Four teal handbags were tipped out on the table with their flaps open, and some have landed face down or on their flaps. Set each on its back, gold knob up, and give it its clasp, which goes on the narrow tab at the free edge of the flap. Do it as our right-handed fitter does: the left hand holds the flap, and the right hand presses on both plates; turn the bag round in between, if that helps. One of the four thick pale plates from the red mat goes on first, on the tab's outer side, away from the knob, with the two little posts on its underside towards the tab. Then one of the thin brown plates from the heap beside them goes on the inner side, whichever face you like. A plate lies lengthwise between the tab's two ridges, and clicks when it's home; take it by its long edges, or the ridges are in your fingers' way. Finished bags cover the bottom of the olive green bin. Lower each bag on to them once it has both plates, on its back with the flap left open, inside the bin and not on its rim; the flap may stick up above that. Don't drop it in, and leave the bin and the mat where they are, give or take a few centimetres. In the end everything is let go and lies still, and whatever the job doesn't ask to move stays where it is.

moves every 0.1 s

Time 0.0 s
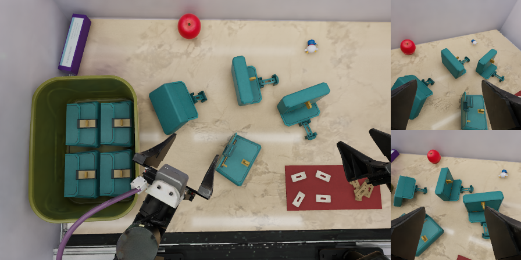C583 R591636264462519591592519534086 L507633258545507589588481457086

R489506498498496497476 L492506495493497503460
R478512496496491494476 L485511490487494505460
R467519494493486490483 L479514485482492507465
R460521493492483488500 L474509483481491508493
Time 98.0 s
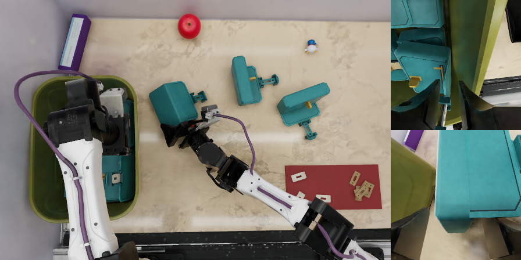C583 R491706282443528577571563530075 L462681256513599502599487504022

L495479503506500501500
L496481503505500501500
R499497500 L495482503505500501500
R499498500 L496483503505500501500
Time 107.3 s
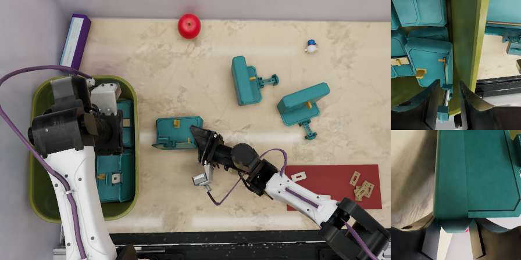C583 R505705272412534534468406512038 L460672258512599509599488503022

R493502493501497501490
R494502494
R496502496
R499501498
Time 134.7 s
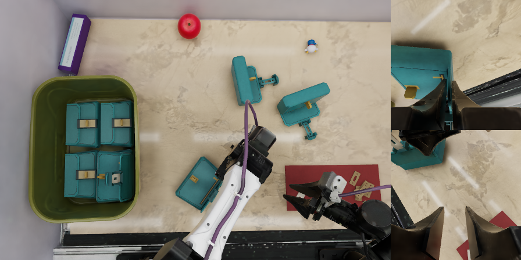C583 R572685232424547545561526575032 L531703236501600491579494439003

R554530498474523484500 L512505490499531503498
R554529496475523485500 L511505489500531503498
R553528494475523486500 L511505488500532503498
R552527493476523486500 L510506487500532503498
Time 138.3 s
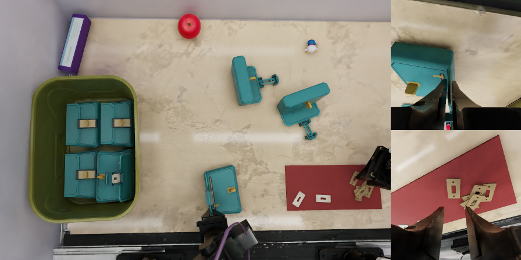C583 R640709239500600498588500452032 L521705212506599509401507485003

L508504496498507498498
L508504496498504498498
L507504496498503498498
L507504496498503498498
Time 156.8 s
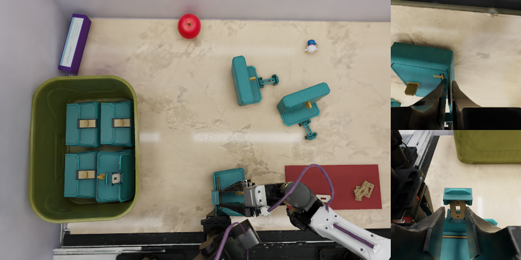C583 R524688224401510489489502599030 L526705212512599508401513494003

R552494503501502500500 L481490500498493503498
R551497503501506500500 L465482502497487506498
R553502506500512498532 L458473502497484505498
R555504512499517496532 L455467502498482505498
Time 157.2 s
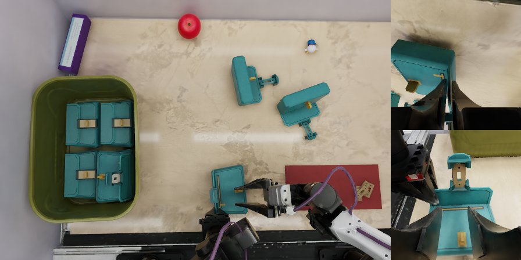C583 R537686226401509495495502600050 L523700214515598510402516490003

R545504513499516496523 L459475497498484505498
R544508517497519495500 L458475494496482506498
R545514518495521493500 L455473493496479506498
R542520515493519492500 L458475494496480506498
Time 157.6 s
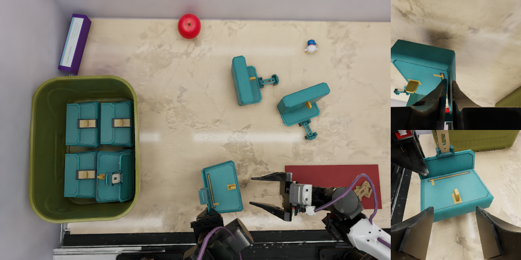C583 R547683231401510511511501599062 L518691215516598512404518480003

R543519516493521492500 L459469494497477504498
R543519516493521492500 L459468492496475504498
R542522514492520491500 L459470491496475504498
R546522515492522491500 L459466492497473502498
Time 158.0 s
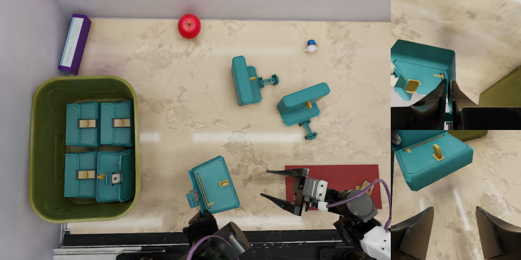C583 R555683236405513527528502596062 L514680216518597515409522465003

R549523516491523491500 L457465491497472502498
R545525512491520491500 L460472491496474503498
R548526514490522491500 L461472491497473502498
R550527514490523491500 L460473491497471501498
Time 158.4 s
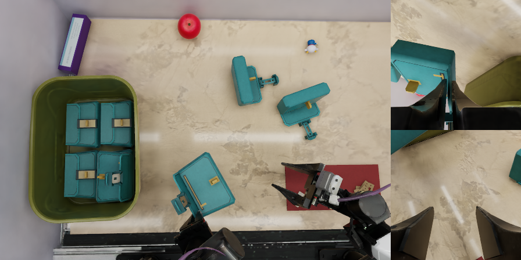C583 R565684242412518544545503589062 L509669216520596519418527450003

R544527509490520491500 L463479491497475502498
R547527510490521491500 L463477493498473500498
R548528510489522491500 L463478493498472500498
R544528508490520492500 L466483493497475501498
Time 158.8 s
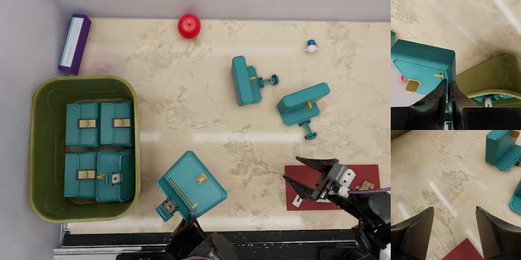C583 R575685248422524558561504579062 L504660217522595524430532436003

R547527509490521492500 L467482494498473500498
R549527509490522491500 L467483494498472499498
R545526507490520492500 L469488494498475500498
R548524509490521492500 L468486496499473499498
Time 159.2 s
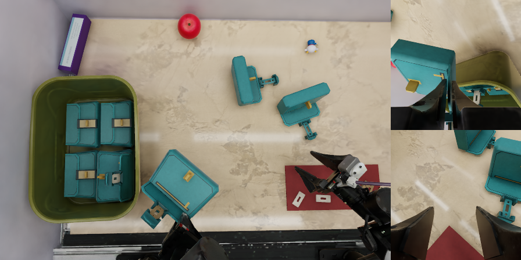C583 R585688253435531570574504567062 L501654218523593529444537425003

R549523510490522492500 L468487497498472498498
R544520509492519493500 L470489496498475499498
R546517513493520493500 L471488497499474498498
R547515516493521493500 L472490497498474498498
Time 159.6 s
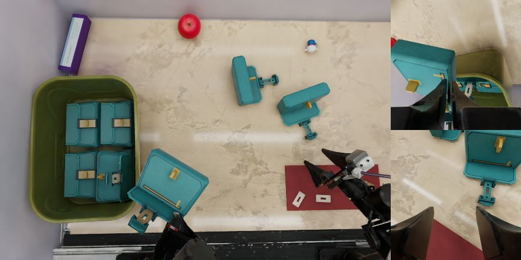C583 R595692257449538578584503554062 L497649219523591535461541418003

R544513515493519493500 L473492497498475499498
R535525518493516494500 L473492499498474498498
R525536520494512495500 L474494499498475498498
R520543522494510495500 L473494499498475498498
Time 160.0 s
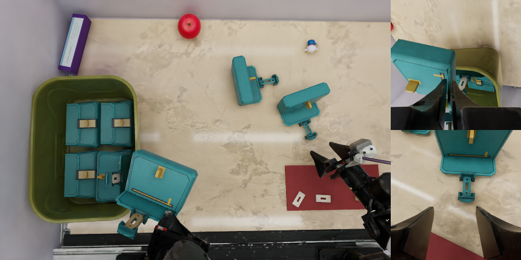C583 R601696262460543581590501543062 L494646221522589540475544414003

R518527518498508497500 L472491501498472497498
R516503514504506498500 L471490502498470496498
R513487511507505500500 L469489505498467495498
R512489507505504500500 L468491505498465495498
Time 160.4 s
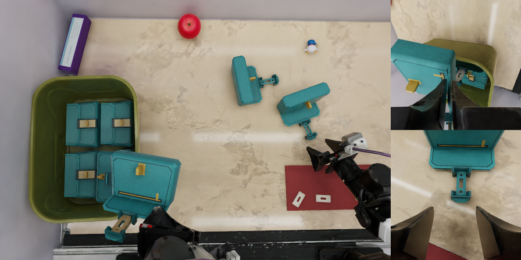C583 R603704266465548580592501540062 L489640225519586547500547412003

R512495503503504499500 L468491505498465494498
R512496502502504499500 L468492505498465494498
R510497501502503499500 L467493505498465494498
R507498499 L467494505497465494498
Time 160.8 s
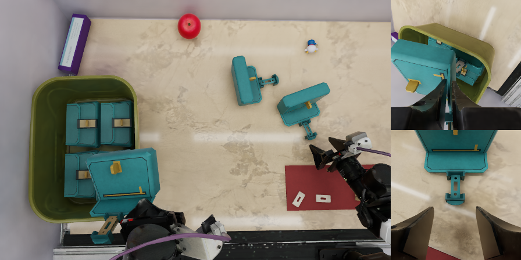C583 R605703267467546583593500537062 L483636229512585552528548416003

R504501498 L466495506497465494498
R502504496 L465496506497464494498
R501506495 L464498505497464494498
R500506495 L464499504497464493498
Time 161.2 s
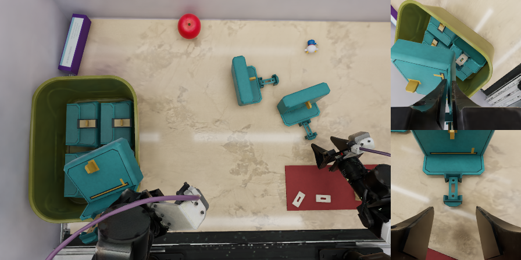C583 R605702267467545583593500537062 L475634235503584554553545428003

R500506496 L463500504497465493498
R500504497 L463501505497465493498
R500503498 L463504504497465493498
R500502499 L463506504496465493498
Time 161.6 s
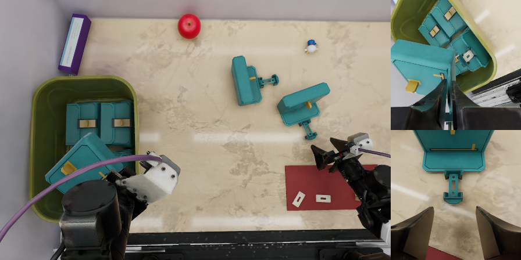C583 R605703266468546583593499537062 L466633240495584554573540445003

L461508504497464493498
L460508504497464493498
L459510503498464493498
L458509504498464493498
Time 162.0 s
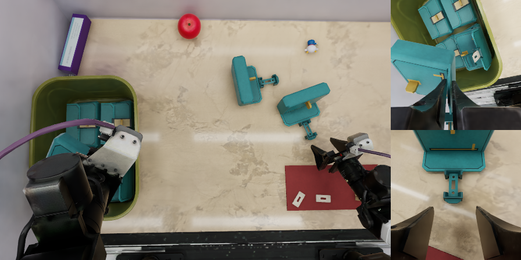C583 R605703266468546583593499537062 L458635244488586550587533464003

L457510504499464493498
L457510504499464493498
L458518503495466493498
L459523503492467492498
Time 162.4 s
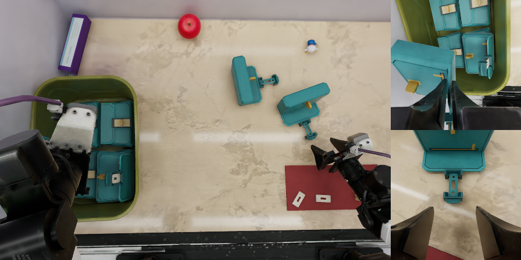C583 R605703266468546583593499537062 L445639249481588544596525492003

L468534502487475492498
L478542497483481491498
L487544492481487491498
L492545489481490491498
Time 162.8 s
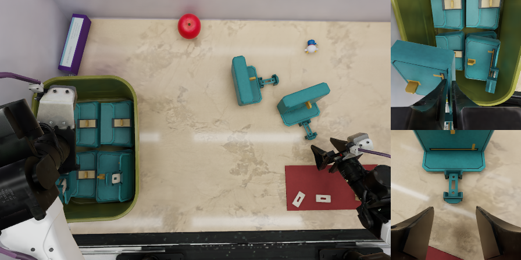C583 R606703266468546583593499537062 L438651255483593532598518501003

L493547486479491491498
L495542484481491492498
L497545483480492491498
L497547482479492491498
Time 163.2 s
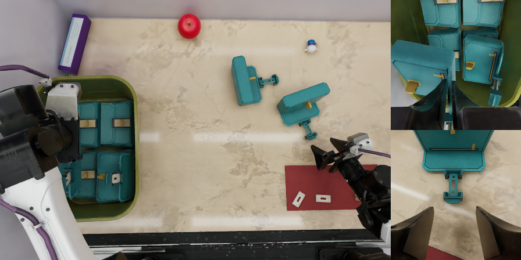C583 R606703266468546583593499537062 L437662257488597520599512500003

L497546482479492491498
L497546482479492491498
L498541480480493492498
L499535478482493493498
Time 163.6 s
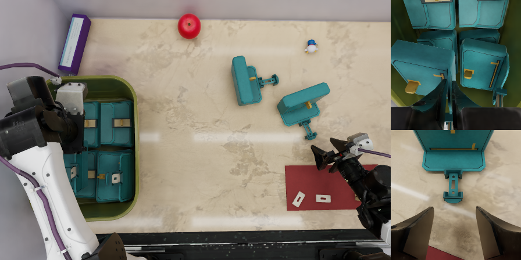C583 R606703266468546583593499537062 L436675259495600508600505500003

L500524477485493494498
L500520476486493495498
L500518475486493496498
L500518474486494496498
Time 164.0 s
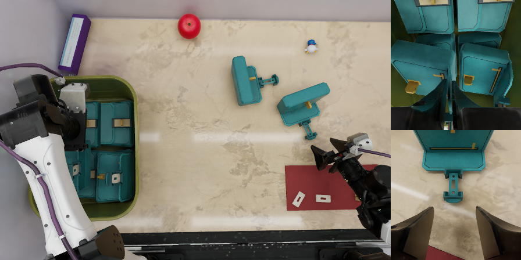C583 R606703266468546583593499537062 L435680259497600504600503500003

L501516474487494496498
L501515473487494497498
L501513474488494497498
L501514474488494497498
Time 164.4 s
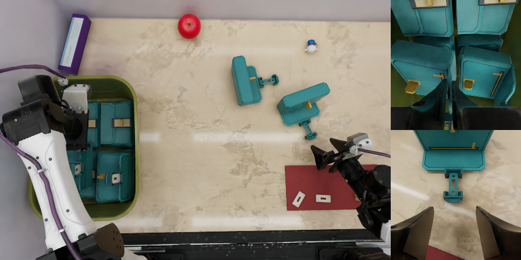C583 R606703266468546583593499537062 L435683259498600503600502500003

L501514474487494497498
L501515473487494497498
L501512473487494497498
L501509472488494497498
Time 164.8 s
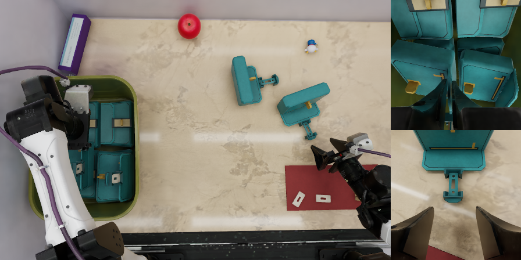C583 R606703266468546583593499537062 L435685260499600502600501500003

L501506473488494497498
L501505472488494497498
L501505472488494497498
L501505472488494497498
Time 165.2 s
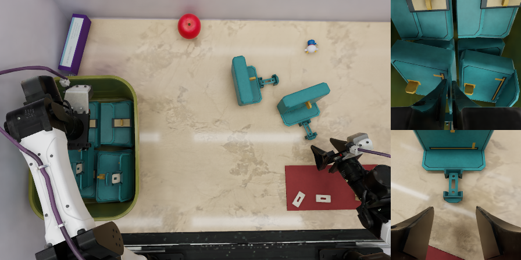C583 R606703266468546583593499537062 L435686259499600501600501501003

L502504474489494498498
L503502477490495498498
L505500484492497499498
L504498489495498499498
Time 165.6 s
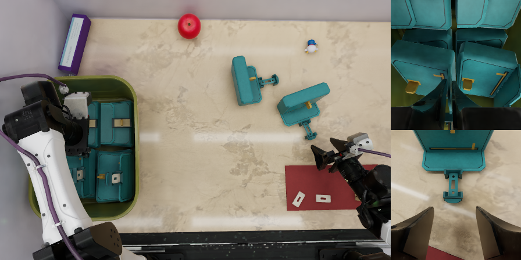C583 R606703266468546583593499537062 L436687254502600494600499505003

L501498494497499500498
L500499497
hold
hold
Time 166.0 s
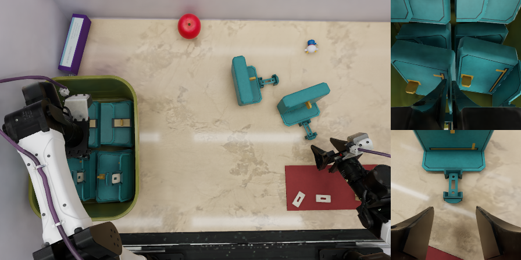C583 R606703266468546583593499537062 L436687253502600492600499506003

hold
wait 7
R498505504 L504507500
R495509509 L507514498
R493516515500501500500 L509517497
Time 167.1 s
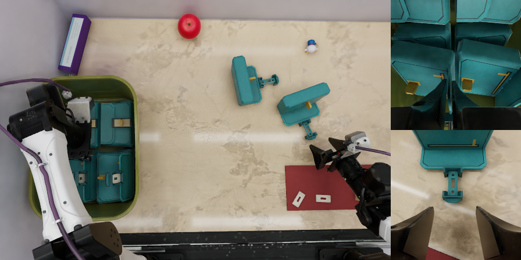C583 R606706267468549581593500537062 L437691251503599488600498506003

R490517520 L509512500503500501498
R489512521504501501500 L506503504505500502520
R488507520505500502500 L502500504505500502520
R489501517506500502500 L500498505504500502518
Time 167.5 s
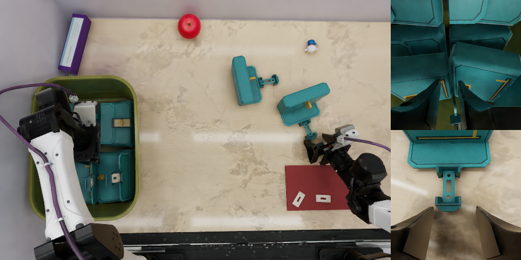C583 R605714272470551580594500535062 L438694250503599487600498506021

R490498515506499502500 L501495507505500501500
R491495510506499502500 L501487508507500502500
R491494506505499502500 L501480510508500502500
R492494502504499502500 L501466512511500504500
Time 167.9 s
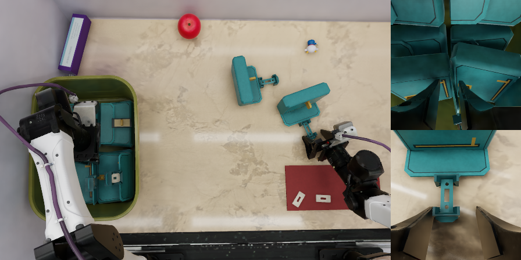C583 R604715275470549582594499535062 L438693250502599488600499506022

R492494501503499502500 L501457515513500505500
R493495500 L501458514512500504500
R493497500 L503458512511500504500
R494497499 L504464508508500503500
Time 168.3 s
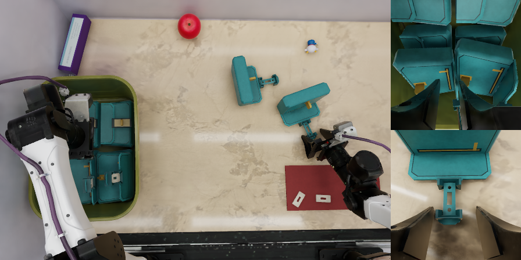C583 R603714275469547583594499535062 L437684254498600498600502506022

R497498499 L505468507507500502500
L505470506507500502500
R500502498 L505473506507500502500
R501502498 L505475505506501502500
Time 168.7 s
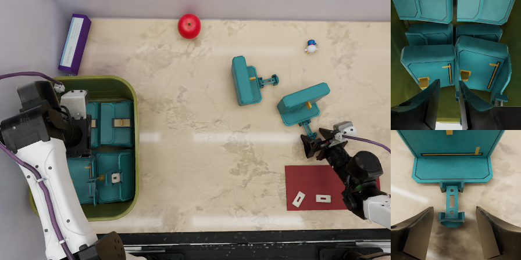C583 R602713276469545583593500535062 L437680255497600500600503506022

R501503497 L505475505507501502500
R501503497 L504476506507501502500
R501503497 L504476506507501502500
R501503497 L504477506507501502500
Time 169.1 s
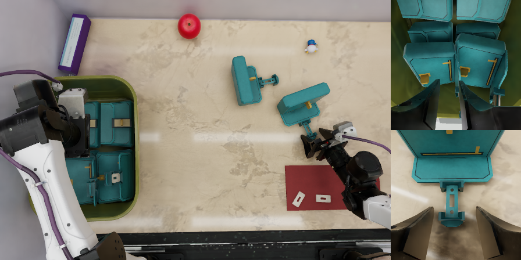C583 R602713275469546583594500535062 L437676255496600502600504506022

R501502498 L504480506506501502500
L505484504505501501500
L505485504505500501500
L504486504505500501500
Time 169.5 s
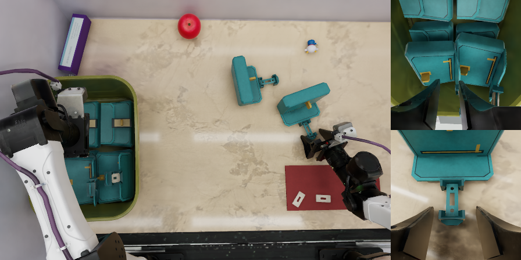C583 R602713275469546583594500535062 L437675255496600503600504506022

L504486505505500501500
L503487504505501501500
L503490503504501501500
L501496501
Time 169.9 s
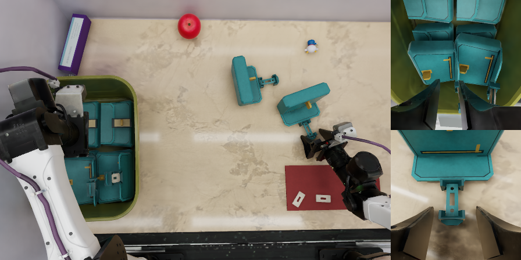C583 R602713275469546583594500535062 L438671256494600507600506506022

hold
L500503501
L500504501
L500504501
L500504501
L500504501
L500504501
L500504501
L500504501
L500504501
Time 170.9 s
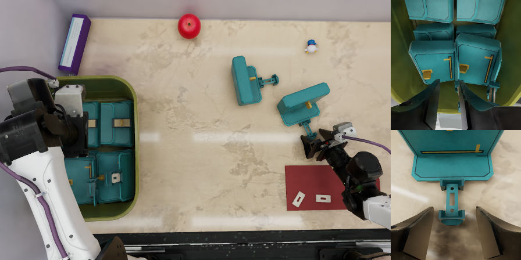C583 R602713275469546583594500535062 L438671256493599508600506506022

L500504500
L500503500
L500503500
hold
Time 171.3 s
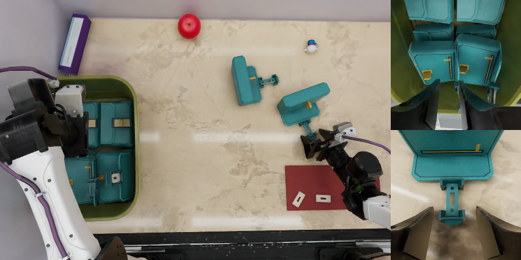C583 R602713275469546583594500535062 L438671256493599508600506506022

hold
R500500500500500500460
R500500500500500500460
R500500500500500500460
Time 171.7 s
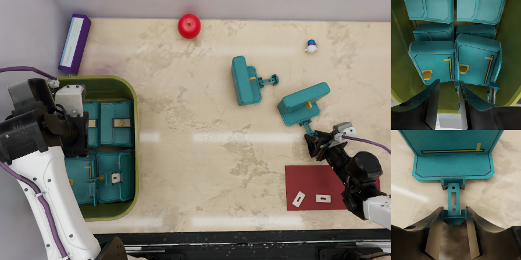C583 R602714275469546583594500535034 L438671256493599508600506506022

R500500500500500500467
R500500500500500500467
R500500500500500500467
hold
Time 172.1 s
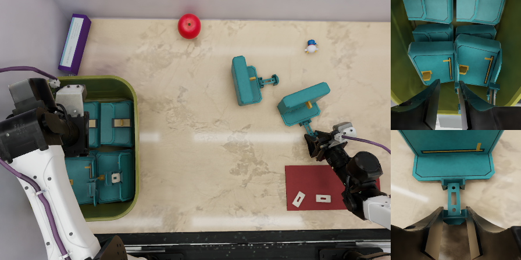C583 R602714275469546583594500535034 L438672256494600507600506506022

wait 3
R499486498499499498490
R499473496499499497490
R496463488495495491490
R493456483494492485490
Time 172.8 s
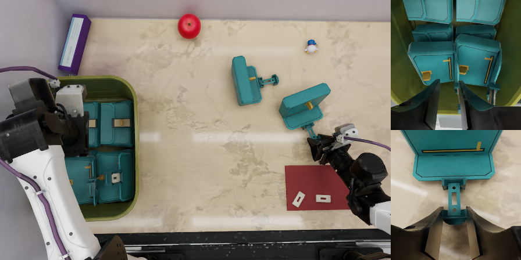C583 R603711272470551581594499535034 L438672256494600507600506506022

R490456483494488480490
R490459482493486478490
R494469480491485476490
R497475478490485475490
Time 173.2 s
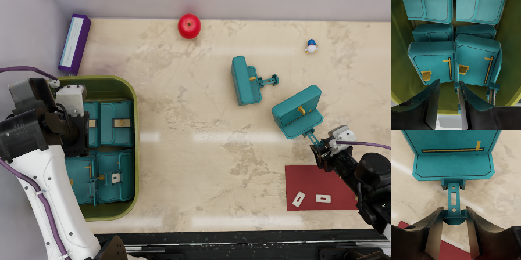C583 R599698265470564571585484550034 L438672256494600507600506506022

R497476479490484476490
R496473481492483477490
R494470484494482478490
R493469485495481478490
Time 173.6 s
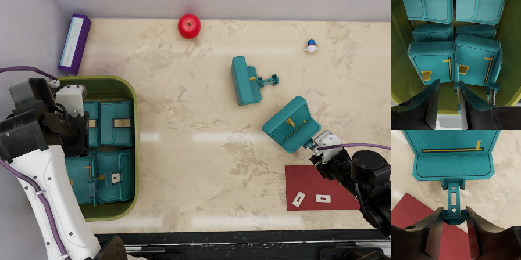C583 R597694258475578558570473566034 L438672256494600507600506506022

R492469487495481479490
R492470488496481480490
R493474490495480480490
R492479490494480479490
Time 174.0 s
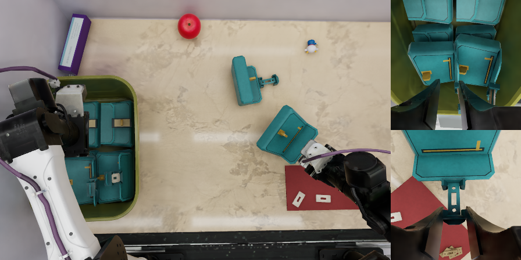C583 R594687254478584550553467578034 L438672256494600507600506506022

R491483490493479479490
R490483490494479479490
R490483491495479480490
R490482492495479481490
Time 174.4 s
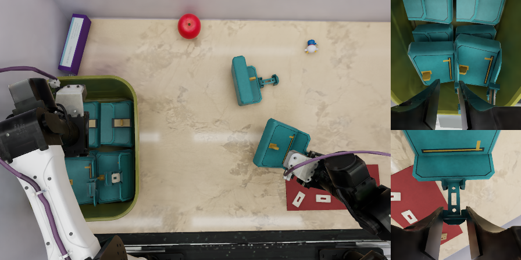C583 R589684249487591539525465590034 L438672256494600507600506506022

R489483493495478481490
R488484493495478481490
R487486493495478481490
R486488492495477481490
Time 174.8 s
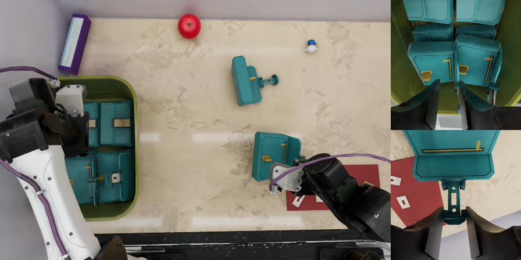C583 R584681247495595531499468595034 L438672256494600507600506506022

R486489492495477481490
R486489492495477481490
R485490492495477481490
R485491492495477481490
